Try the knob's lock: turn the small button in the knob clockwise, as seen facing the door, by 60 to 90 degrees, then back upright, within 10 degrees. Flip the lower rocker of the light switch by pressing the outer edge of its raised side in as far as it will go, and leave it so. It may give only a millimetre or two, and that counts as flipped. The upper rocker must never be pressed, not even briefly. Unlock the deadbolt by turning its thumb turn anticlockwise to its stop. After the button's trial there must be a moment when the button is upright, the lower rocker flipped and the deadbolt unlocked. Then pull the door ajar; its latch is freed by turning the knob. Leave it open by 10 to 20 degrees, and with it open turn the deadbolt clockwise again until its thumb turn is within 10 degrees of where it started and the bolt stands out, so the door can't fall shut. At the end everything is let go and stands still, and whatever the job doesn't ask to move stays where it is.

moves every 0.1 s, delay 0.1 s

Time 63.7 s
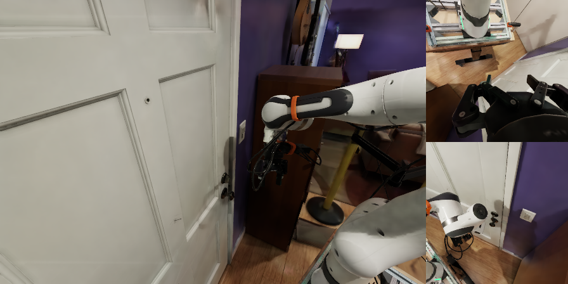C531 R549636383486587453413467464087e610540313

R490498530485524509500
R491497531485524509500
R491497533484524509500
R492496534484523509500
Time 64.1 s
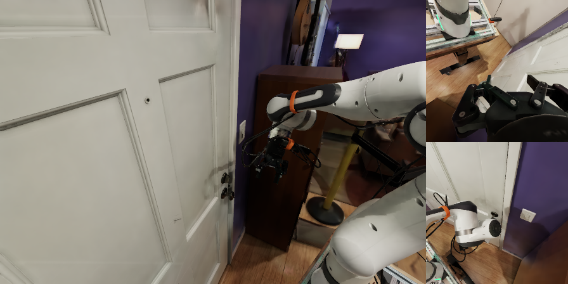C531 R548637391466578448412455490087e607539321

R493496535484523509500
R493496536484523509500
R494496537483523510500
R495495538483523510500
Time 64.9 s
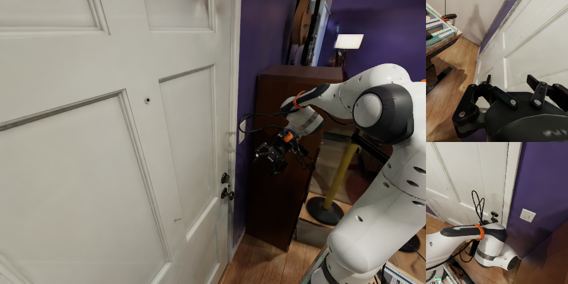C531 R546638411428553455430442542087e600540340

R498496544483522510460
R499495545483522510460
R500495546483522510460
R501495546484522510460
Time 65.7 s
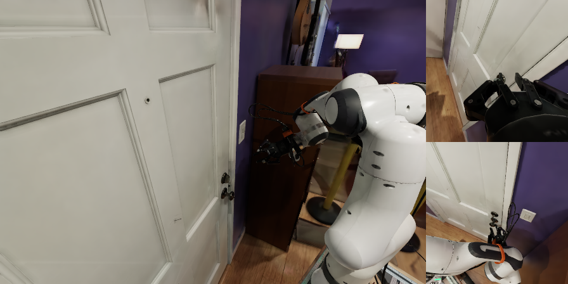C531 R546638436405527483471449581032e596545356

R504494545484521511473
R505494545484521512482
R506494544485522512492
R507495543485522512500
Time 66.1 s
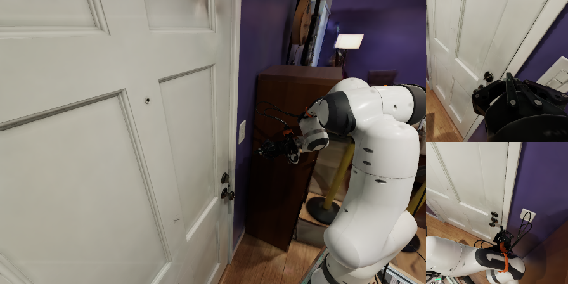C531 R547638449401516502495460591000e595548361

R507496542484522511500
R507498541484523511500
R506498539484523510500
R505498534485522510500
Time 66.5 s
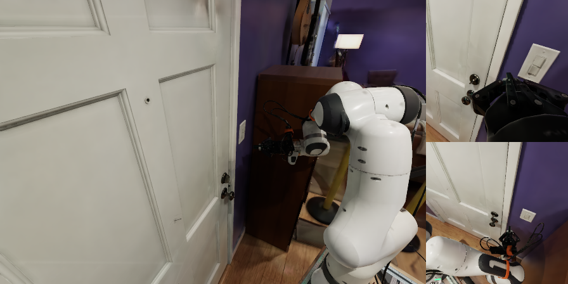C531 R549637460402507519516471594000e594549364

R503498525488517508500
R503498520489514507500
R503497517490513507500
R503496516491512506500
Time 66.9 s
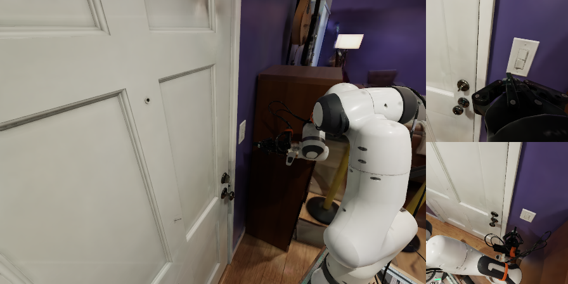C531 R551637470407503537537485592000e593549364

R502496514492511506500
R500496510493509505500
R500495509494509504500
R500495509494509504500
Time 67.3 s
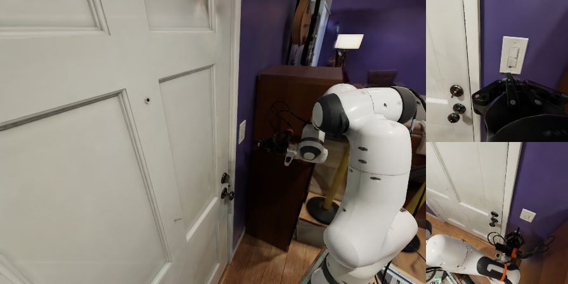C531 R552638474411501545545491589000e593549364

R500494509493509505500
R500493506494508505500
R499493503495506504500
R499493500497505503500
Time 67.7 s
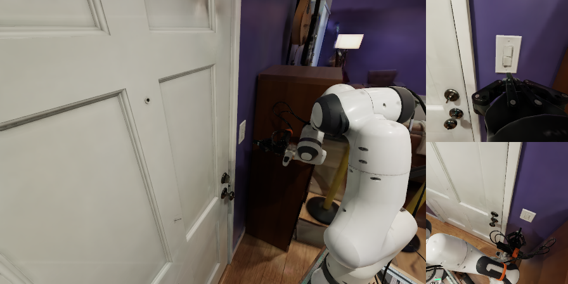C531 R552638477414501551551497586000e592549364

R499492499497504502500
R499492498498503502500
R499492498498502502500
R498493498
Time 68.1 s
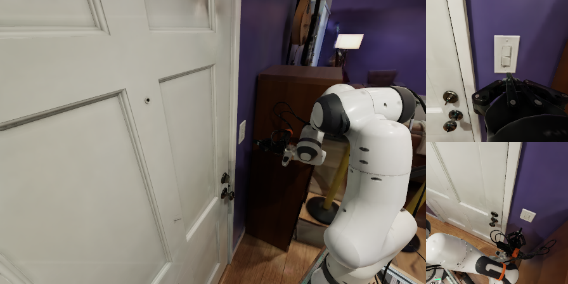C531 R552638478415500553553498585000e592549363

R499495498
R500498499
hold
hold
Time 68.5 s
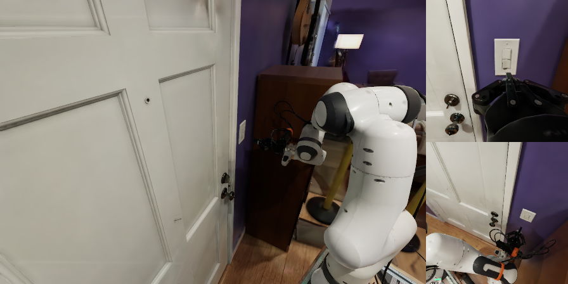C531 R552636477416500554554500584000e593548361

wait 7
R497499503
R494497504
R484494509
R476491513
R470492516
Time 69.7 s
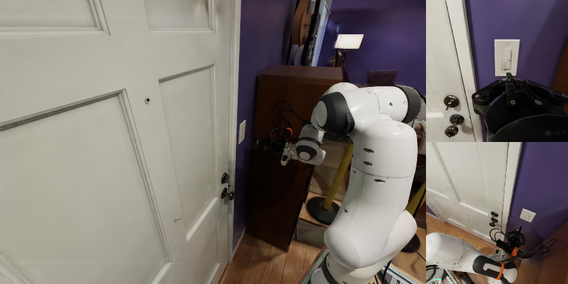C531 R551636477416499554554500584000e593548361

R471494516
R476497515
R483500513
R487502512
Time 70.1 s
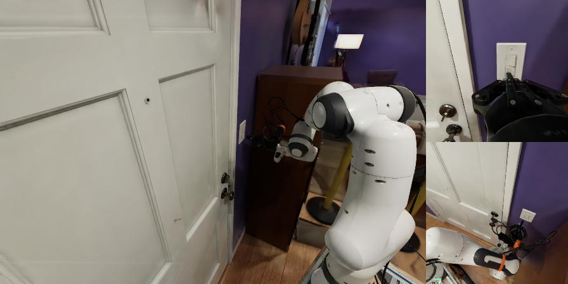C531 R542633481416499554554500584000e590548361

R489503511
R489504511
R489503510
R490503509
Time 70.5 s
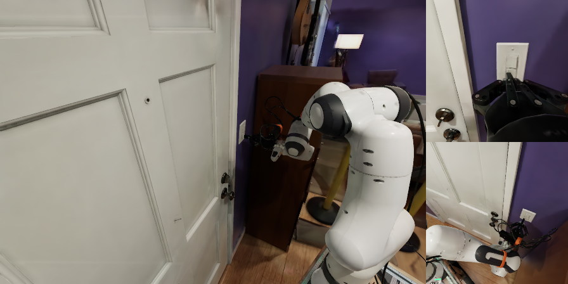C531 R540633483416499554554500584000e589549362

R491503509
R491503509
R493503508
R494503507
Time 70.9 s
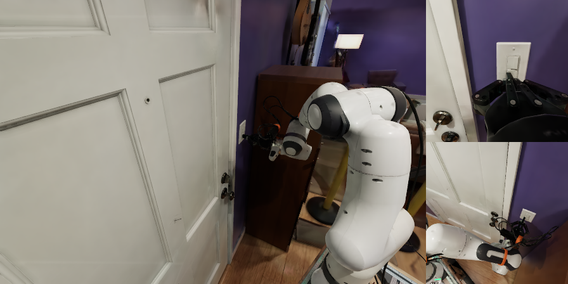C531 R538633484416499554554500584000e588549363

R496503506
R497502505
R497502505
R497502505
R497502504
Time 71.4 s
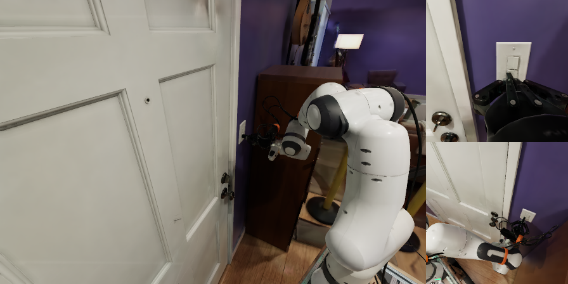C531 R537633485416499554554500584000e588550364

R497502503
R498501502
R498501502
R498501502
R498501502
R498501502
R498501502
R498501502
R498501502
R498501502
R498501502
R502501499
R506501496
R515505486
R523508475499500500500
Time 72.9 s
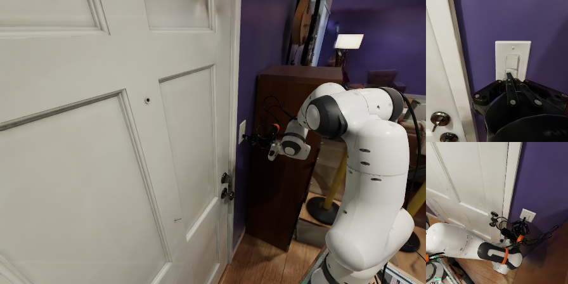C531 R537633485416500554554500584000e588550364

R526514462496500502540
R525516451493499504540
R521513445493498506540
R514512441492497508534
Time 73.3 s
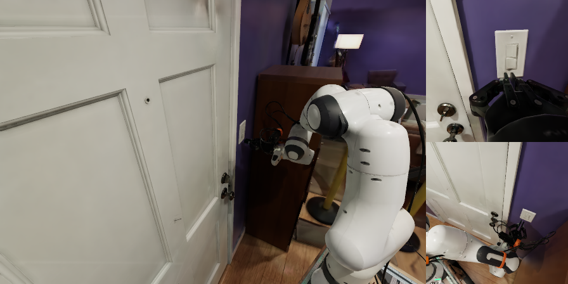C531 R542640480417502556556506583016e589550364

R508511440491497509525
R504512440491496509516
R499513442490496509507
R496513443490497509500
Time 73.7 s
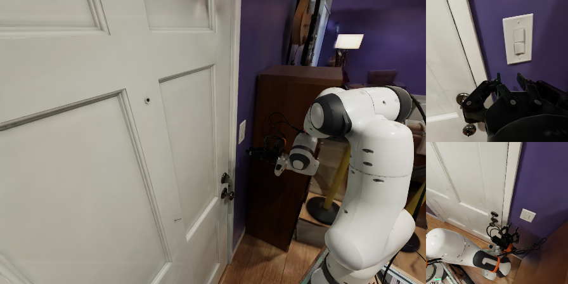C531 R542648468416503555555517582046e590549362

R492513445490497509500
R487513447490497510500
R484514450490498510500
R483515454491499510500
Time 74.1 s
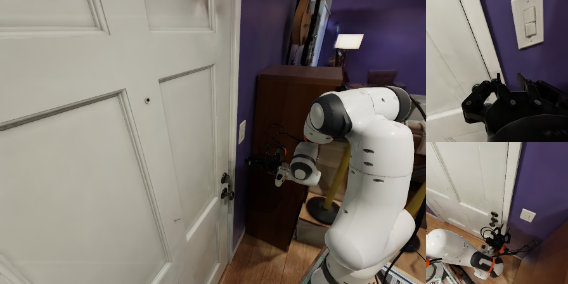C531 R540655457415504553551529581046e589549362

R480517458491500510500
R476519461490500510500
R474519464490500510500
R470519468492499508500
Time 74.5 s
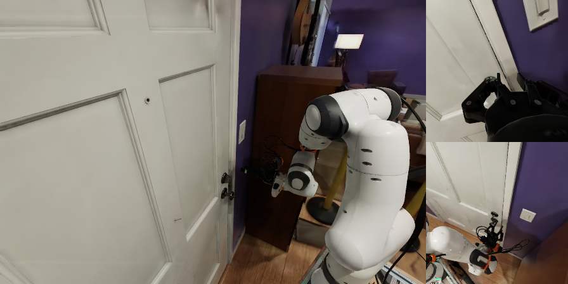C531 R533662446414503551548541578046e587550364

R468517473494500507500
R470514478496500506500
R478508483498500505500
R482504489500500504500
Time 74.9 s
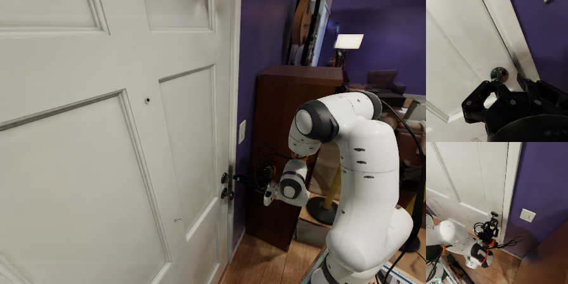C531 R521670438414503550545550574046e581554368

R485500495501501503500
R485499498502501503500
R486498497502500502500
R488498497
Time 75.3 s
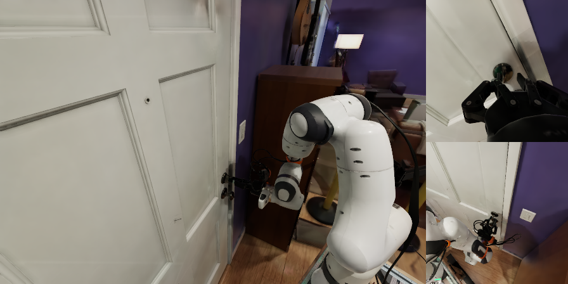C531 R515673438414502551544552573046e578556370

R493498497
R495497497
R495497498
R494497498
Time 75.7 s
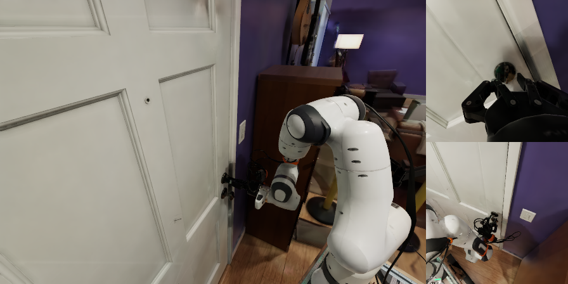C531 R512673438413502550543553573046e576557371

R493497498
R496497498
R499497497
R502497497
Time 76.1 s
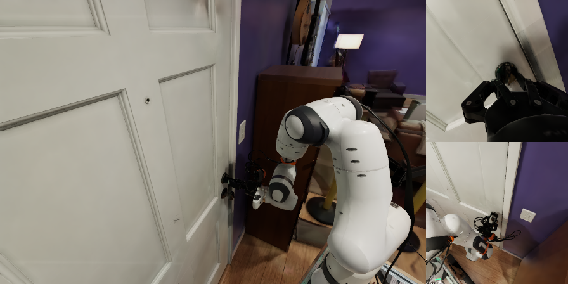C531 R509673438413501550543553573046e575558371

R503497497
R503496496
R503496496
R503496496
R503496496
R503496496
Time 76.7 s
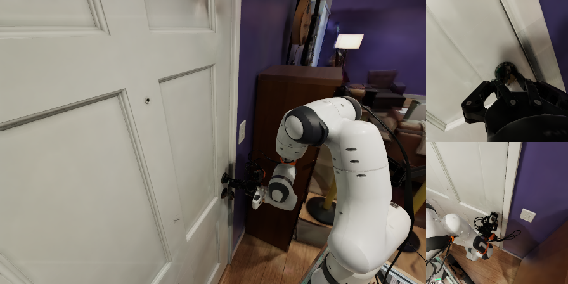C531 R509674439413501550543552574046e575558371

R503495497
R502495498
R501494499
R501495499
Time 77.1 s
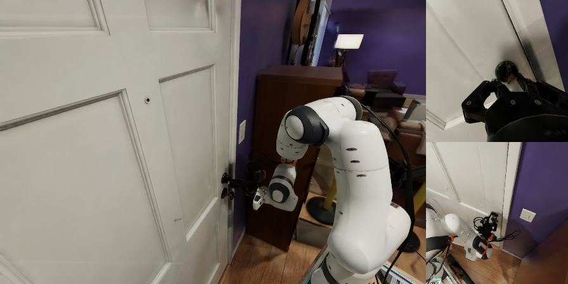C531 R510674438414501550544552574046e575558371

R501496500
R501498500
hold
hold
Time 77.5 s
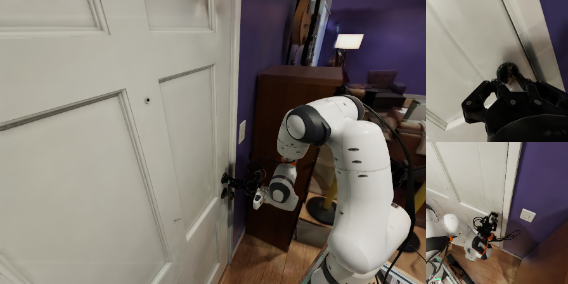C531 R510672438414501550543551574046e575557370

hold
hold
hold
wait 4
R499501500500500500460
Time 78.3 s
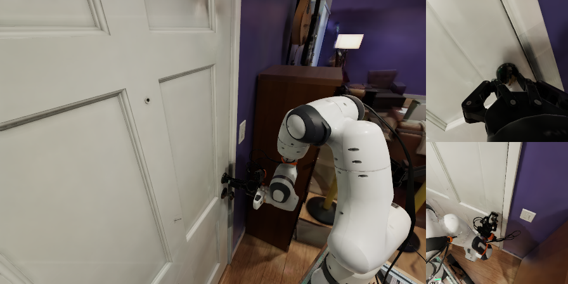C531 R510672438414500551544551574046e575557370

R499501500500500500460
R499501500500500500460
R499501500500500500466
R499501500512500494476
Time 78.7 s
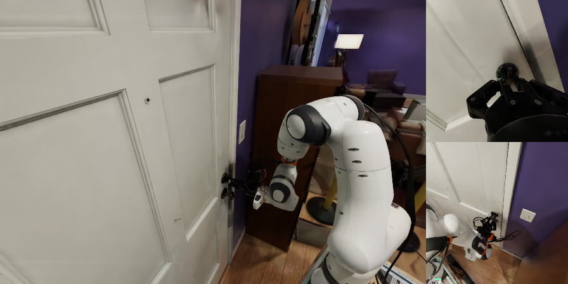C531 R510672438414500551544551574024e575557370

R499501500523500487485
R499500500541500477490
R499500500553500470490
R499500500562500465490
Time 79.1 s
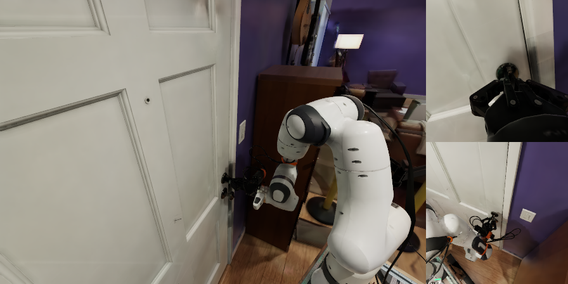C531 R510672438414500551550524584010e575557370

R499500500566500463490
R499500500563500464490
R499500500559500467490
R499500500546500474490
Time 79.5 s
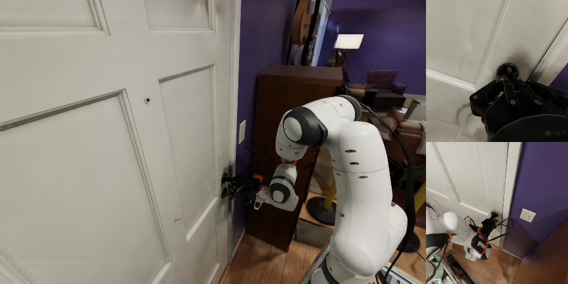C531 R510672438414500551545452576010e573557369

R499500500534500480490
R499500500521500488490
R499500500512500493490
R499500500506500496490
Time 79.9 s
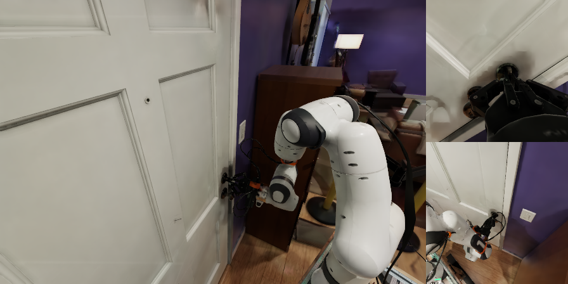C531 R510672438414500551533424555010e571558369

R499500500505499497490
R499500500505499497490
R499500500502499499540
R500500499498499501540
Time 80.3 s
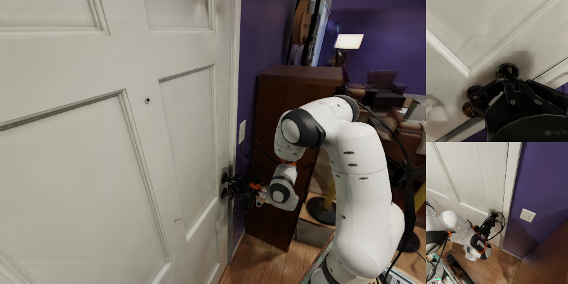C531 R510672438414500551532422554011e571558368

R504500497495499503540
R508501496492500504532
R520503490485499507523
R530504485479498511513
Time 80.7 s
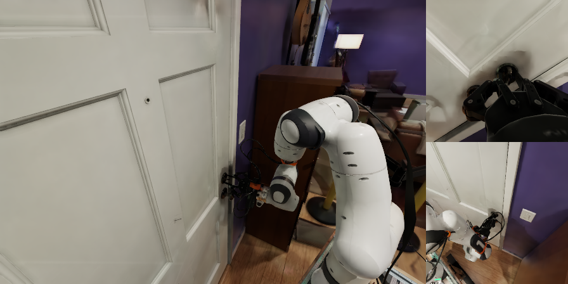C531 R511672437414500551533423554042e571558368

R537510481475497513505
R540514481473497515500
R535526483472497515500
R528536485472497515500
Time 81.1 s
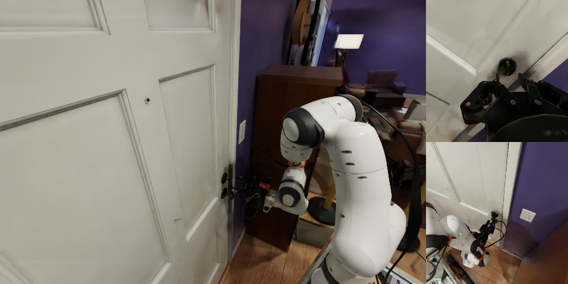C531 R519674433414500551539436566051e573558370

R517532489478497512500
R510539492478496512500
R504543495477496513500
R500538498480496511500
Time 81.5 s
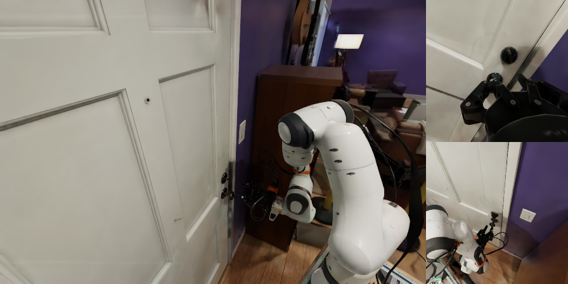C531 R527684429414501551545456578051e573565379

R497539500479496512500
R496536500478496513500
R495530501480496512500
R493525503478496513500
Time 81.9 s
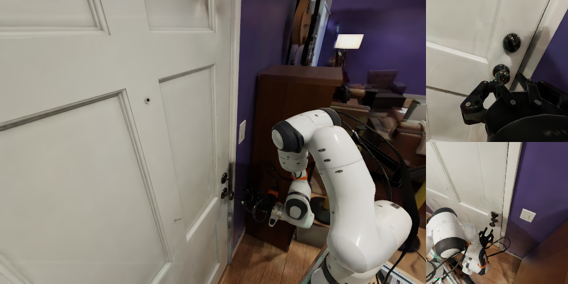C531 R528694428413502550548473584051e572575386

R491521504477496514500
R491514504480496513500
R490510504485496509500
R490507504490497507500
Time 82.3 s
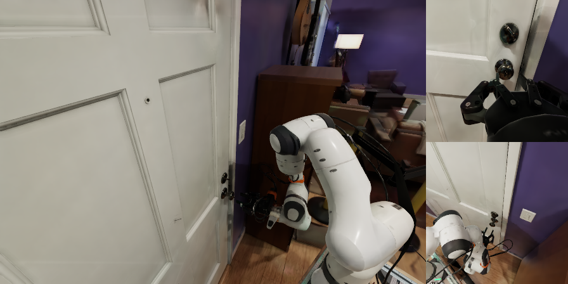C531 R526699429413501549548489587051e572580390

R490504503492497505500
R489504504493497504500
R490504505493498503500
R491504505493498503500
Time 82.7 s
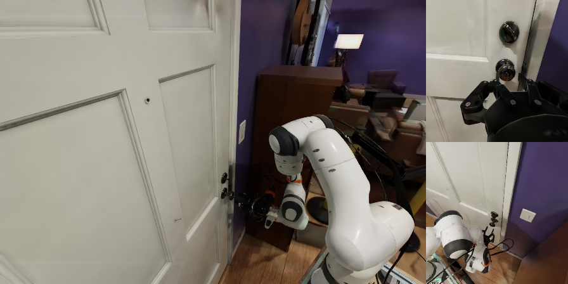C531 R523700430412499547547494588051e572582391

R492505505493499502500
R493506505493499502500
R494507504493499502500
R496507504493499502500
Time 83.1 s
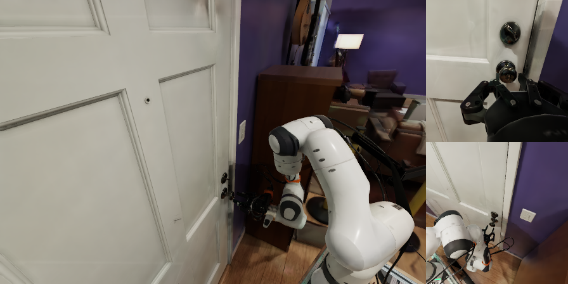C531 R522699431411498546546494588051e572582390

R497507504493500501500
R498507504493500501500
R498507504493500501500
R498506504493500501500
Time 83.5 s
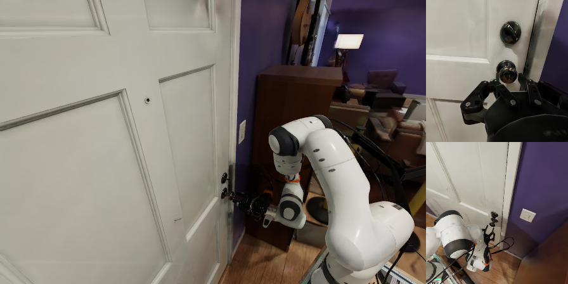C531 R521700431411499546546494589051e572582391

R498504504494500501500
R499503503496500501500
hold
hold
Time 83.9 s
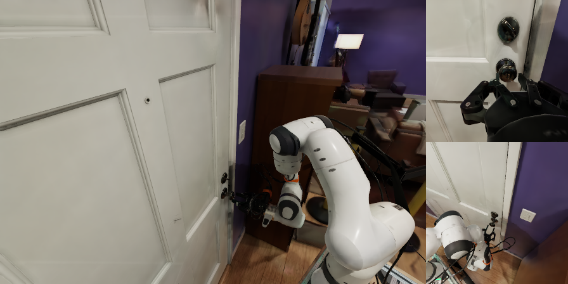C531 R521701432411500546546499589051e572582391

hold
hold
hold
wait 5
R500500499500500500460
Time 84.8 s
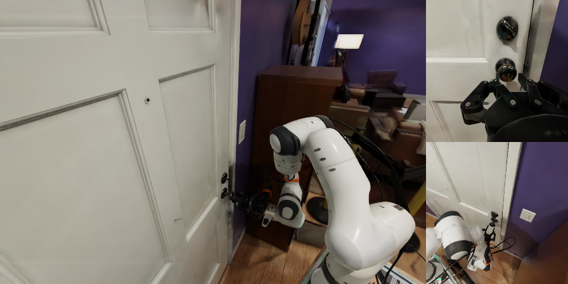C531 R521701432411500546546500589051e573582391

R499500499500500500460
R499500499500500500460
R500500500500500500461
R500500500490500506471
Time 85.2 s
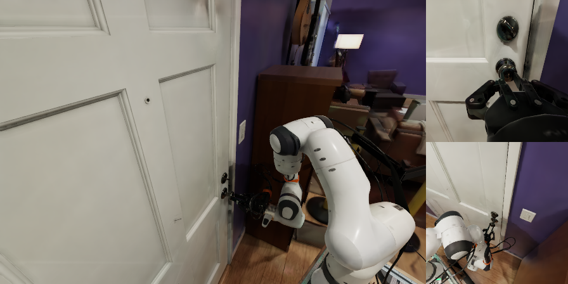C531 R521701432411500546546500589029e572582391

R500500500479500511480
R500499500463500519490
R500499499451499525495
R500499499443499529495
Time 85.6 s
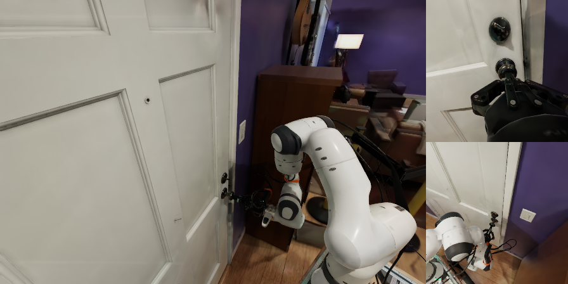C531 R520701432412500547545527585004e575582392

R500499499439499530495
R500499499441499529495
R500499499445498526495
R500499500457498520495
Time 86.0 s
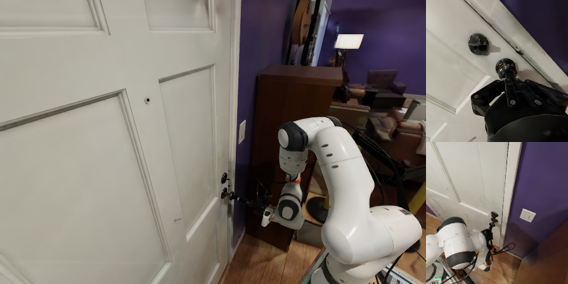C531 R520701432412499547530576558004e581582394

R501499500468498515495
R501500500480499508495
R501500500489499504495
R501500500495499501495
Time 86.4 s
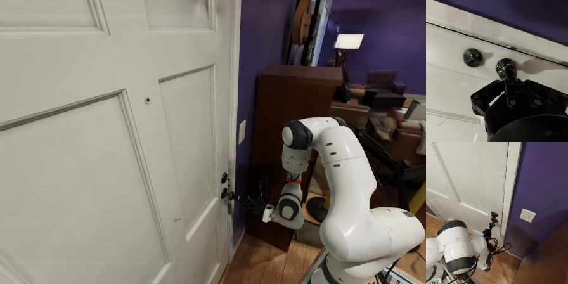C531 R520701431412499547512596525004e585582395

R501500500497499499495
hold
hold
R501500500509499493495
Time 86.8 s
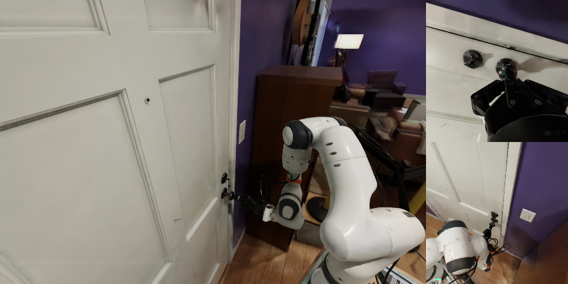C531 R520701431412499547510597522004e586582395

R501500500521499488495
R501501501538500480495
R501501501550500474495
R501501501559500470495
